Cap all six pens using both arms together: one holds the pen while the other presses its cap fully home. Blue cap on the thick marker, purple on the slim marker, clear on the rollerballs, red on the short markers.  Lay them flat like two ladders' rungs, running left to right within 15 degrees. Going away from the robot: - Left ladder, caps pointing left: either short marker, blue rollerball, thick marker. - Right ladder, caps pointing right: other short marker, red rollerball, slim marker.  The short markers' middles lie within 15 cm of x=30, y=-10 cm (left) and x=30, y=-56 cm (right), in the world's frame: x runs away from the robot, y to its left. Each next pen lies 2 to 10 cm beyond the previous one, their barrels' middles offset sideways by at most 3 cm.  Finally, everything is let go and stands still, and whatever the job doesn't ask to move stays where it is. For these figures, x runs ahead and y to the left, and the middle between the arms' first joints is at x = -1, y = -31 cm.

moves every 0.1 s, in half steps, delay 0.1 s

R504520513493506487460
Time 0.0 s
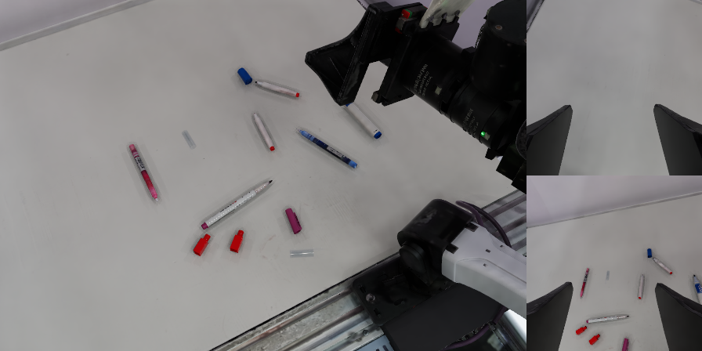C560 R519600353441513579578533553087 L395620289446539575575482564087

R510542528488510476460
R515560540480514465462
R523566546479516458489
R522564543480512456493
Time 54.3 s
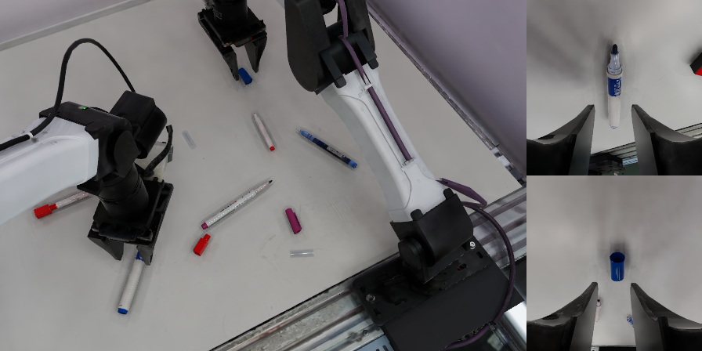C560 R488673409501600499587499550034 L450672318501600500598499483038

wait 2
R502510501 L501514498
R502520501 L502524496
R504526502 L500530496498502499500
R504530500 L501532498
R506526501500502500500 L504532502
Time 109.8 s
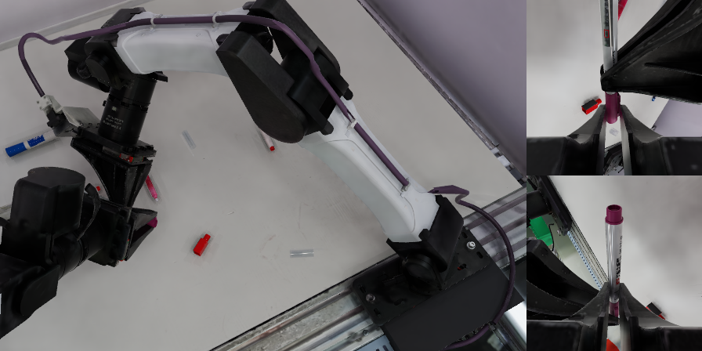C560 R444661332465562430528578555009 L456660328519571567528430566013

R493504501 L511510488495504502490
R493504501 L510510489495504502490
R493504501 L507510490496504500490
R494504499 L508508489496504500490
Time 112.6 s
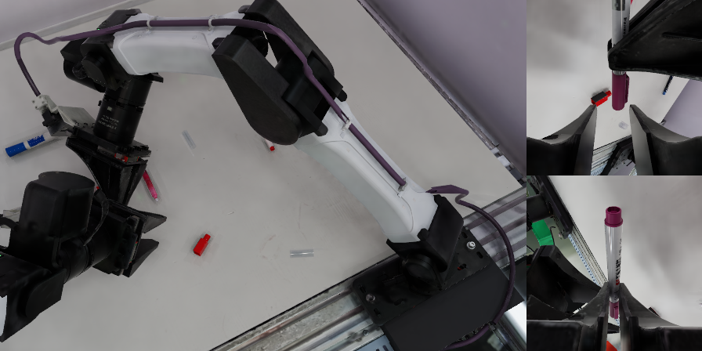C560 R442661332465561429528579555009 L458662325521574564532433567034

R509502496 L502442517501504512500
R500500522512494506492 L507464522498504512500
R490500549527492514492 L503482515497504510500
R491498577541488521492 L497506494494504508500
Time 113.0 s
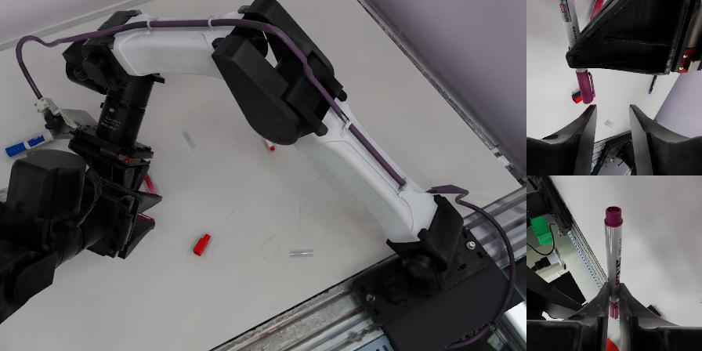C560 R443661332466561429526579556009 L458653329519572567533431565034

R493502600551488522492 L498512487492504507500
R507510612558486519492 L500508491495504506500
R517512615560486515492 L501504494497504505500
R521508615563482513492
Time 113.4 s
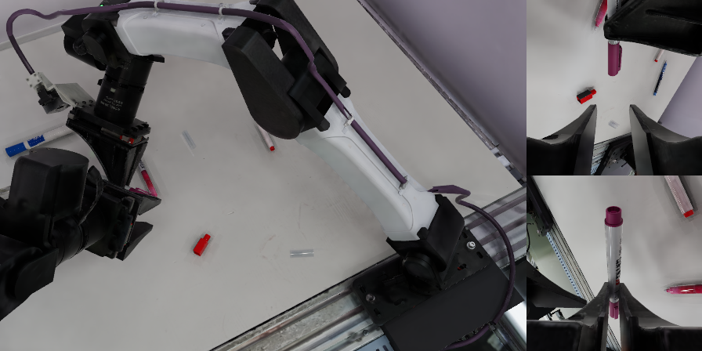C560 R443661344462570440513568572009 L457655327518575564535435567034

R524504614564480511492 L503494499
R525492617566476512492 L503494504
R527486620569476511492 L503494504
R528482614563476508492 L504502531500502504505
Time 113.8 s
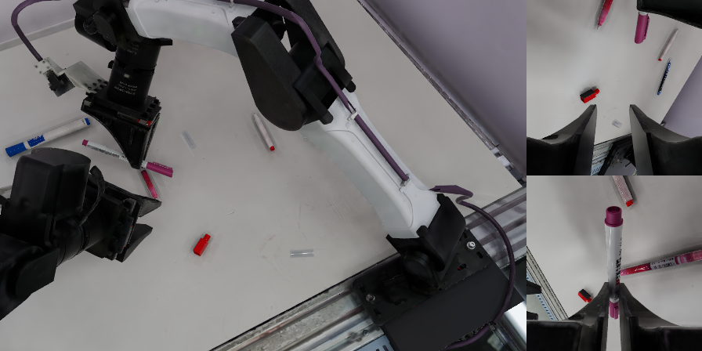C560 R447664357465581453503551586009 L457655327518575564537435566034

R529478605560478506492 L505512559499502511505
R525474599555478504492 L506520584499504515500
R515470575544484503492 L501520564498502512500
R517470576542486502492 L497520562500502513500
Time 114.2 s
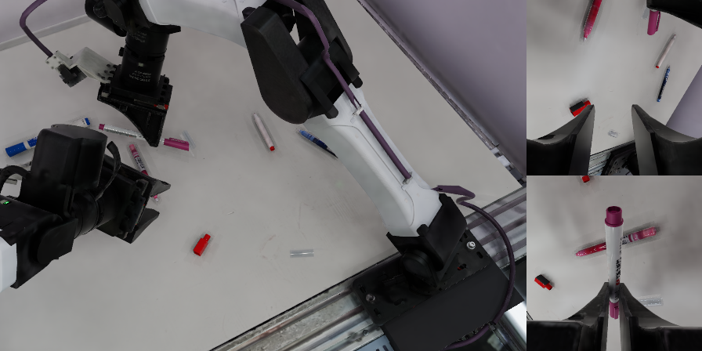C560 R452665367469588465492534594009 L460657337515577562542439567039

R519472580543484500492 L496516568499504515500
R524476587546484499492 L496520586500504518500
R532474603550478495492 L492530588497504519500
R537474614556474493492 L485536580494504520500
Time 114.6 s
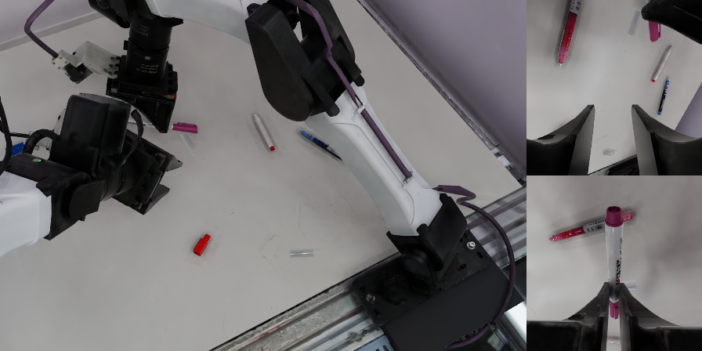C560 R455666374473592473484523596009 L462660349512578562549441565039

R529472596547480495492 L481526553494502515500
R534482599546476490492 L481514528497500510500
R538486601546474486492 L480508503497498505500
R529486587540478487492 L480504499
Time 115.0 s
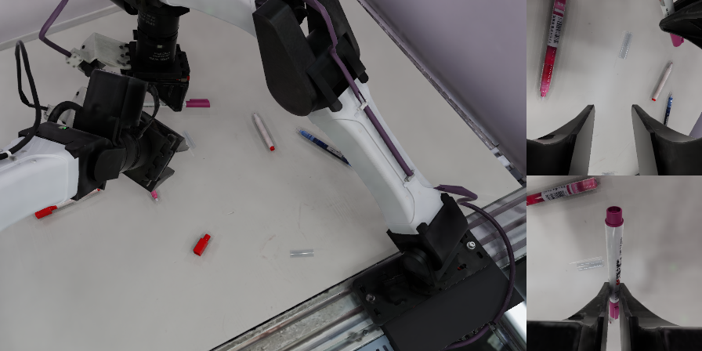C560 R460664384477596485472508596009 L462663355509579560554445564039

R536496595539476482492 L482502500
R544510597538474475492 L482502500
R537512585533480476492 L484502501
R545528587529482475492 L488500501
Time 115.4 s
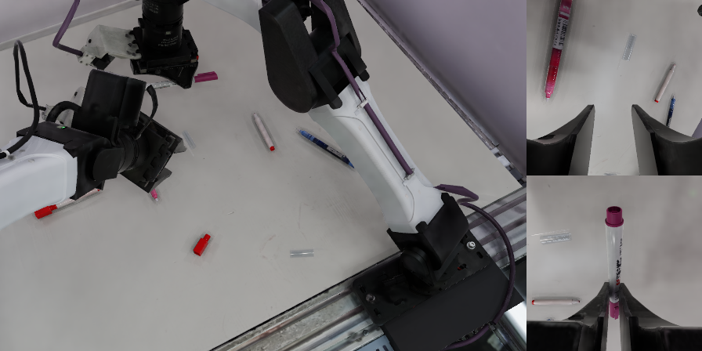C560 R463663395483598497460496592009 L461663355508580560553446565039

R548534586526484473492 L495500497
R542532583525486477492
R537538576521494482492 L500500496
R531540561516500486492 L500500496
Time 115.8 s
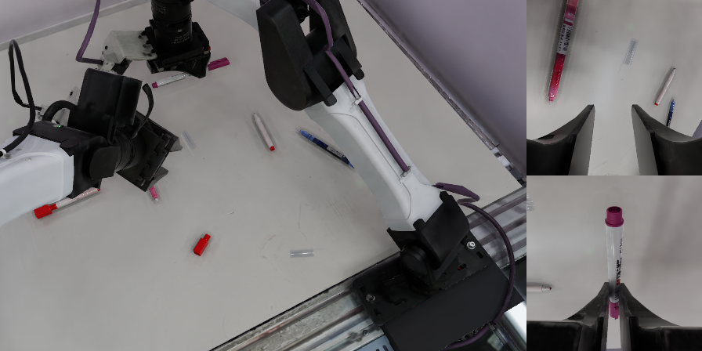C560 R469667402491600502453494588009 L460663356507580560553446565039

R521544554514504491492 L500500496
R516548547513506493492 L500500496
R514542541511506492492 L500500496
R514540534511504492492
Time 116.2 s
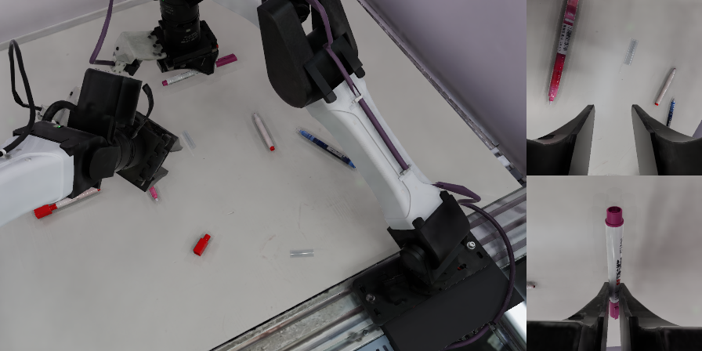C560 R471671406492600503453493588009 L460663355507580560553446566039

R508538531511504492492
R508536529512504495492
R508534529510504494492 L502496501
R509536525510504494492 L502496501
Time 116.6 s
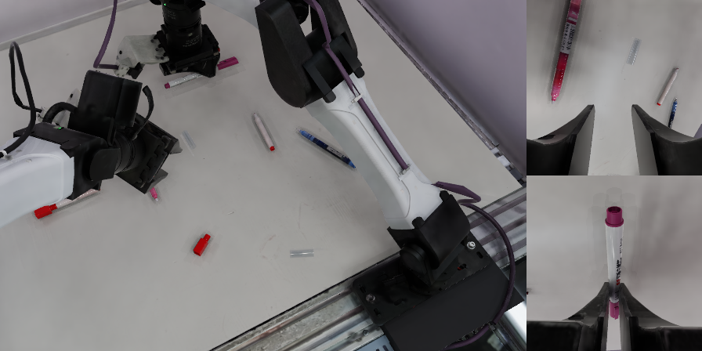C560 R471674406493600503453494588009 L460664355507580559553447566039

R506530528512504495492 L502496501
R508528527512504495492 L502496501
R508522527510504494492 L502496501
R508514527512504495492
